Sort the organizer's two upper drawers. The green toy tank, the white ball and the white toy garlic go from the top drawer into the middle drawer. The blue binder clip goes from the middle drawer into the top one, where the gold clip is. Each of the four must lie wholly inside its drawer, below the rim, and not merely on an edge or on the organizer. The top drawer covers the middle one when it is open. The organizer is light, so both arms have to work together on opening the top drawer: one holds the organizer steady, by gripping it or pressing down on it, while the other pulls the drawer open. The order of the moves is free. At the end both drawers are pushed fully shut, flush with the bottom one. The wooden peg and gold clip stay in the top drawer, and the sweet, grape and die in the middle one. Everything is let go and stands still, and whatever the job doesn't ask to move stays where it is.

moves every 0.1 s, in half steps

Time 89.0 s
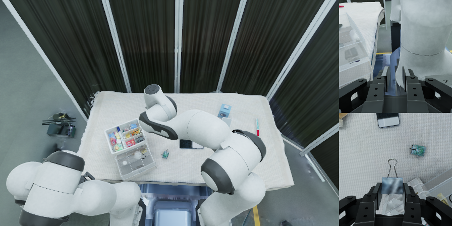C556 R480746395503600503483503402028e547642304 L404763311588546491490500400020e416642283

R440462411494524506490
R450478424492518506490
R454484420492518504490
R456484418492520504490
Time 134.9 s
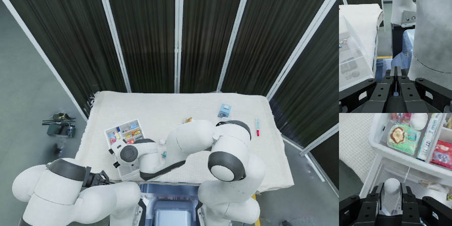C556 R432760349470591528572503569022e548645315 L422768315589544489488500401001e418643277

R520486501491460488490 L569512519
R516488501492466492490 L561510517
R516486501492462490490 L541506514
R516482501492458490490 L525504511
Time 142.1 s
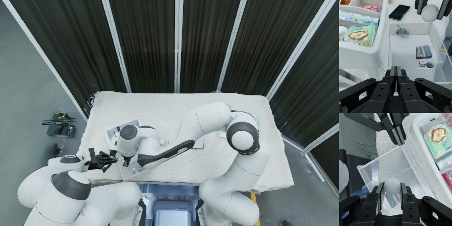C556 R439755347480598503510499600022e565658340 L418769351575557532539499408001e422644269

L441494443500518500499
L439496449500514502499
R488526493 L429504449500512502499
R475554487 L427514447498512502499
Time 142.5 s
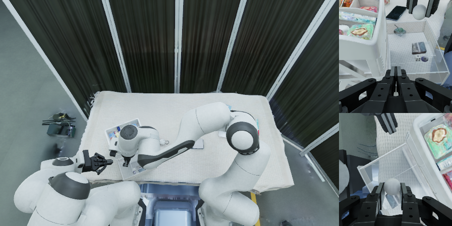C556 R439755347479598502510500600022e565658340 L412767348576557531537502407001e423645268

R469572483 L427520445496512500499
R467584484 L411532446492508500499
R467586488 L399542449490504500499
R472572495506498500490 L404546453488504503499
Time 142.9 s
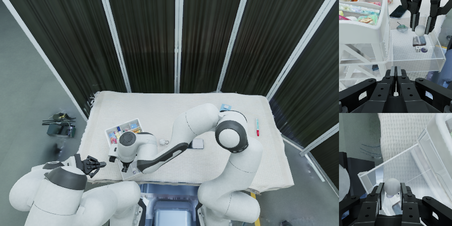C556 R435769342479598499510503599022e556660342 L402767344575555536540504408001e420644273

R478566503506498500490 L428542465488508503499
R485558511506498500490 L455534474488510503499
R487554513506500500490 L473528481490512500499
R489538511506498500490 L481520485492512500499
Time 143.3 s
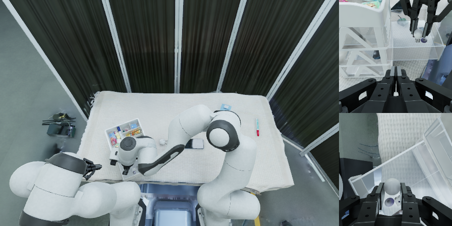C556 R434778343480598500511502599022e550662344 L397769342575556534540502408001e417642282

R488532507 L483518483494510500499
R486528505 L481516483494510500499
R486528503 L483516483492508500499
R486530503 L487518485492506500499
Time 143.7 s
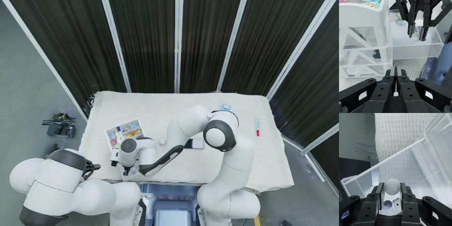C556 R434781343480598502511501599022e548662344 L395769342576557532537503407001e416642285

R486524501 L495520484490504500499
R486524501 L501518486492502500499
R486524499 L506512490
R486526499 L504506494
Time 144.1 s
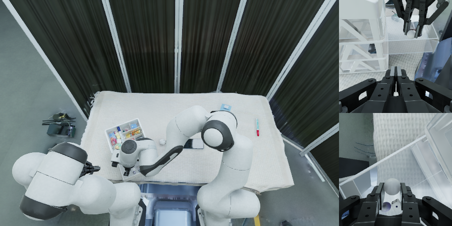C556 R435784343480598502511500599022e547663344 L394772340576558529535500406001e416642290

R486526499
R484520499 L502498502
R484516497 L502496502
R482512497 L502496502
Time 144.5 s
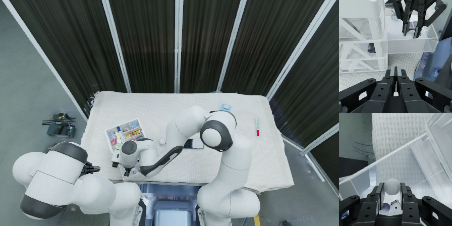C556 R435785344480598503511499599022e546663345 L394772340576558528535499406001e415642290

R484512497 L502496502
R484512497 L502496502
R486512495 L502496502
R490510496 L502496502
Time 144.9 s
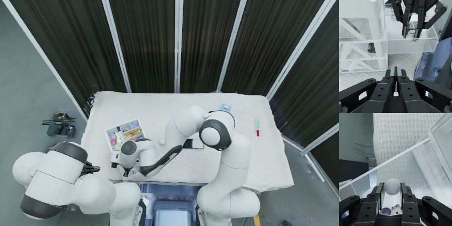C556 R433786343479598502510500600022e545665346 L394772340576558528535499406001e415642290

R496506498 L502496502
L502496502
R504498504 L502496502
R504496504 L502496502
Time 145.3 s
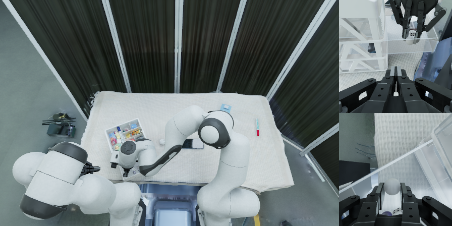C556 R432787343479598501510501600022e545667348 L394772340576558528535499407001e415642290

R504496502 L502498502
R504496502
R504496502
R504496502
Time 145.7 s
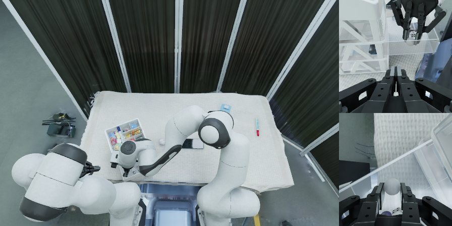C556 R432787343479598501510501600022e545667348 L394771340576557530536500407001e416642289

R504496502
R504496502
R504496502
R504498502
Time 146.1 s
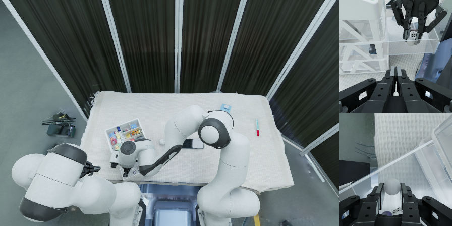C556 R432787343479598501509501600022e545667348 L394771340576558530536501407001e416642289

R504498502
R504498502
R504500502
R504500500
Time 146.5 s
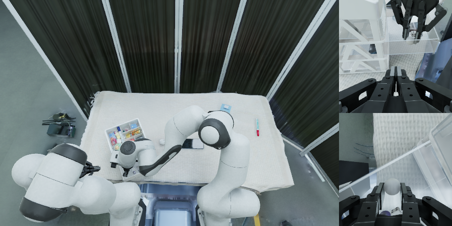C556 R432786344479598502509500600022e545666347 L394771340576558530536500407001e416642289

R504502498
R504502496
R504502496
hold
hold
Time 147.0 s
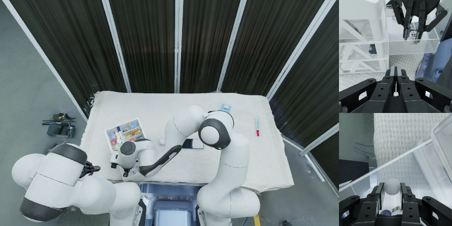C556 R433787343480598502509500600022e545666347 L394771340576558530536500407001e416642289

hold
hold
R500498500500502502514
R500498500500502502514
R498498500500500502514
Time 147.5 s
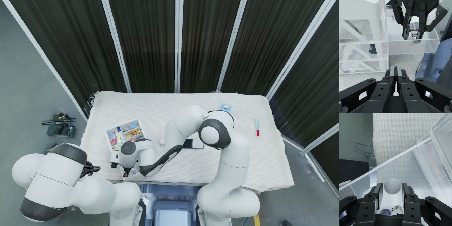C556 R433787343480598502510500599031e545666347 L394771340576558530536500407001e416642289

R498498500500500502509
hold
hold
hold
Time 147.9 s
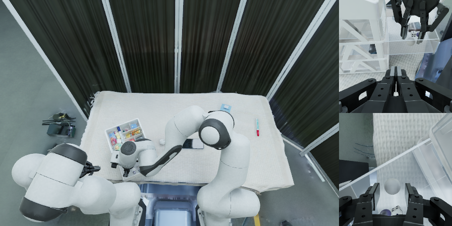C556 R433787343479598502510500599036e545666347 L394771340576558530536500407001e416642289

hold
hold
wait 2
R500478500
R500454500
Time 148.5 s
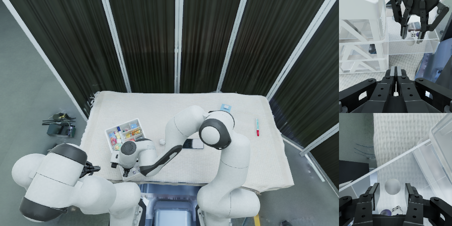C556 R432785343478598502510500599036e546665347 L394771340576558530536500407001e416642289

R500414500
R506386500500502496500
R514372503500506494500
R522370505500510494500
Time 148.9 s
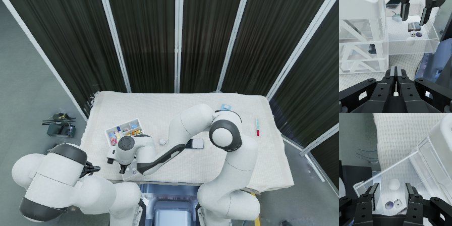C556 R431769343477597503514500599036e553661343 L394771340576558529536500407001e416642289

R551404514500516496524
R575438518498518496524
R587466522496520496523
R595482523494522498512
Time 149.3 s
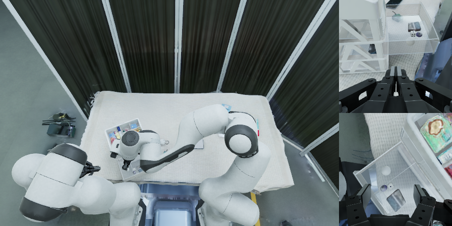C556 R441758347478597508523497597060e564655336 L394771340576558529536500407001e416642289

R593486523494524498500
R591484522494524500500
R569482515494518502500
R567478517494518504500
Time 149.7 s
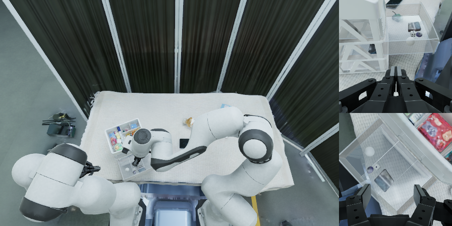C556 R455758351481598511535496594060e576653330 L394771340576558529536500407001e416642289

R569474523494518506500
R575470528494520506500
R563468523494516508500
R561466529494516510500
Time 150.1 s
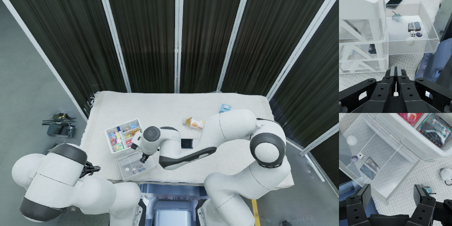C556 R466758356482598513544496590060e585654327 L394771340576558529536500407001e416642289

R562466535494518510500
R566464543494522508500
R548468532494516508500
R534468546496516508500
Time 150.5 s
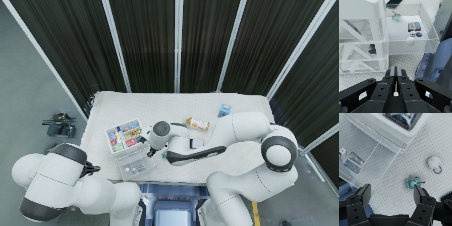C556 R476756363483597514553497585060e594657324 L394771340576558529536500407001e416642289

R525470559498516508500
R524470577498520508500
R515472567498516506500
R512472578498516506500
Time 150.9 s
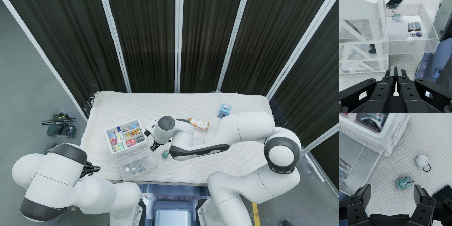C556 R480755371482597516561498579060e597658323 L394771340576558529536500407001e416642289

R508472586498518506500
R507472600500522506500
R504476588500518504500
R501484592500520502500
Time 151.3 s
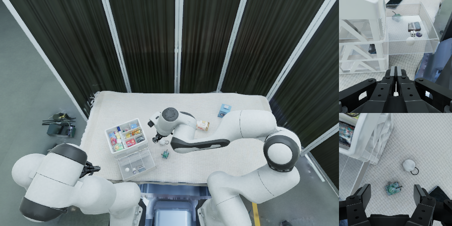C556 R483754382482597517568500573060e598659324 L394771340576558529536500407001e416642289

R499490596500522502500
R499496598502522500500
R494522584504520500500
R491548567504520502500
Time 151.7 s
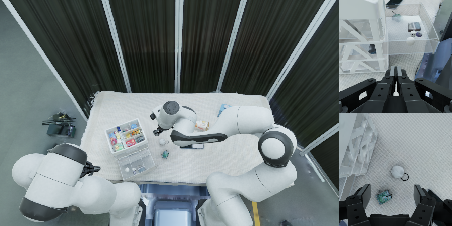C556 R485756393483597519576501565060e594659327 L394771340576558529536500407001e416642289

R488548545504514500500
R487560529504512500500
R487564523504512500500
R487566521504512500500
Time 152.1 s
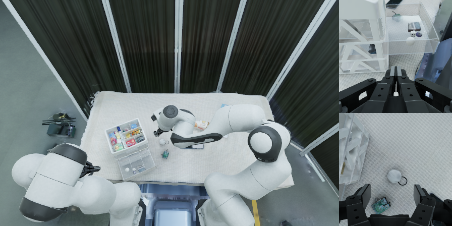C556 R485767396484596521580500560060e588658331 L394771340576558529536500407001e416642289

R491576516502512500500
R491578514502512500500
R491574512502512500500
R489550513502508500500
